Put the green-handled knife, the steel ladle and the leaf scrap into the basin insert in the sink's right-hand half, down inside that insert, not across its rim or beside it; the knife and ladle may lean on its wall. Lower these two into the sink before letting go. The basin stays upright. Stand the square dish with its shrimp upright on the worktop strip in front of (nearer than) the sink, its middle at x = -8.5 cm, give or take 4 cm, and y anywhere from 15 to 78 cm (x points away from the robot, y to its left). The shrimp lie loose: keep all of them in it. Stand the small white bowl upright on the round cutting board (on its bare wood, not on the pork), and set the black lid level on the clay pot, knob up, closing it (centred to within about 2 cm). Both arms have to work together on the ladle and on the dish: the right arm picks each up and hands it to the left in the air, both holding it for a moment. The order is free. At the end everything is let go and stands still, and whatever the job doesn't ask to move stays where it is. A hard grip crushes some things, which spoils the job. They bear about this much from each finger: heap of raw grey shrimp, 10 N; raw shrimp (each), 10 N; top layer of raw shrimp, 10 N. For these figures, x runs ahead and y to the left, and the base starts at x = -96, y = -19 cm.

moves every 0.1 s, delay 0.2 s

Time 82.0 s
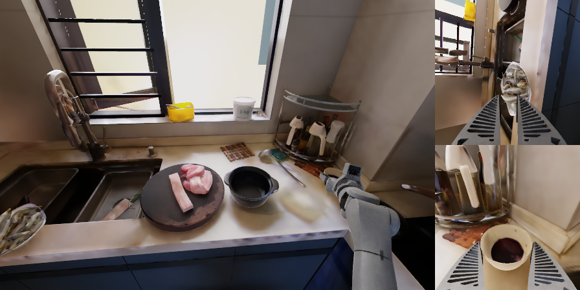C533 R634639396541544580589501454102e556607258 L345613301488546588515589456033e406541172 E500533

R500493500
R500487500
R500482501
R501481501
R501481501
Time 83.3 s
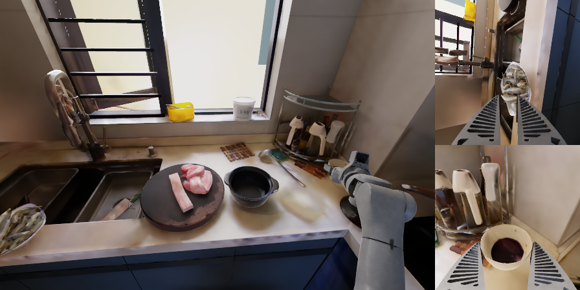C533 R634625395541545579589501454102e557606262 L345613301488546588515589456033e406541172 E500533

R499494502
R499497502
R499497501
R499497501
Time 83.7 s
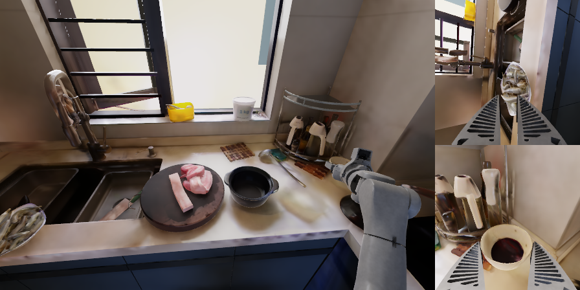C533 R634623395541545579589501454102e558606263 L345613301488546588515589456033e406541172 E500533

R499497501
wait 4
R495499503500499500500e500500501
R480498510500497500500e498499501
R459496520501494501500e495499501
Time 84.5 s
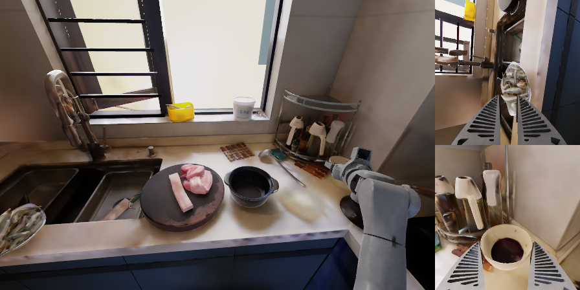C533 R633622396541544580589501454102e557606263 L345613301488546588515589456033e406541172 E500533

R436495528501490502500e492499501
R418494531501488502500e490499501
R400493531501486502500e487498499
R385492527501484502500e485498498
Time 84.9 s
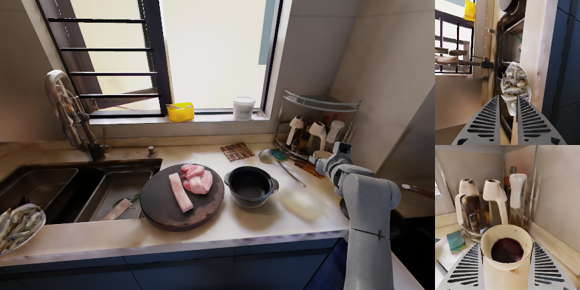C533 R609619406530543585594502466102e555606263 L345613301488546588515589456033e406541172 E500533

R373491520501482502500e484498497
R363491509501481502500e484498495
R359491497501480502500e485499494
R358491485500480501500e486498494
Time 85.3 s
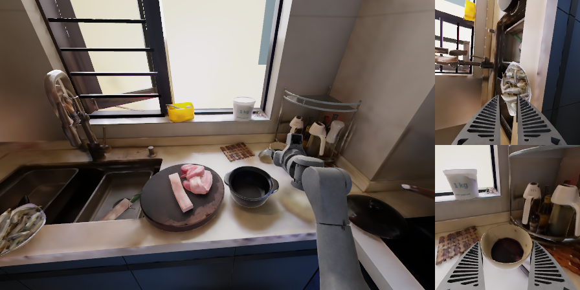C533 R557616414507542590599504490102e549605262 L345613301488546588515589456033e406541172 E500533

R361491473500480501500e487498494
R366492461500480500500e488499493
R377495451500481499500e489499491
R388497444499481499500e491499491
